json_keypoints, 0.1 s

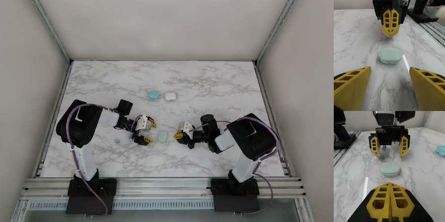R 226 -54 38, 16 90 -41, 98 -19 -1, 0. L 245 53 30, -16 -88 -45, -98 17 1, 76. Camera -164 1 956, 50 -1 -86, -1 -100 1
{"right": {"points": [206.4, -161.9, 87.7, 216.4, -52.5, 38.3, 236.0, -56.2, 38.1]}, "left": {"points": [264.8, 158.7, 83.6, 198.2, 61.4, 30.9, 292.3, 44.7, 29.5]}}

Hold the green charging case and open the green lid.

{"right": {"points": [206.2, -160.8, 86.2, 215.8, -51.5, 36.5, 235.5, -55.2, 36.2]}, "left": {"points": [264.8, 158.7, 83.6, 197.7, 61.5, 30.9, 292.8, 44.6, 29.5]}}
